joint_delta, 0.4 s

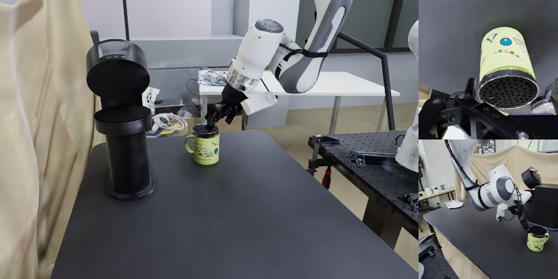R joints 12 27 -37 -135 -37 181 71, 541 -245 133, 29 -37 -88, 79 61 0, 84. Camera 719 602 460, -16 -90 -39, -98 17 0

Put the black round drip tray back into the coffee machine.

R484564514531516531508500
